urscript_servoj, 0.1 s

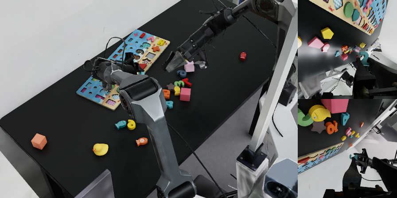R joints 6 101 -47 89 59 87, 328 -78 151, 24 89 -39, -62 45 64, 50. L joints -18 119 -88 -55 60 -21, 387 6 141, -2 -74 -67, 52 -58 63, 24. Camera -267 723 1117, 43 -50 -75, -77 -64 -1
servoj([0.1015, 1.7677, -0.8279, 1.5581, 1.0243, 1.5228]) # right
rq_move(127) # right
servoj([-0.3071, 2.0829, -1.5416, -0.9683, 1.0480, -0.3672]) # left
rq_move(193) # left

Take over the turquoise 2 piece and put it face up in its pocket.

servoj([0.0992, 1.7628, -0.8229, 1.5395, 1.0289, 1.5290]) # right
servoj([-0.4042, 2.1243, -1.7170, -0.5107, 0.9773, -0.6510]) # left
rq_move(255) # left
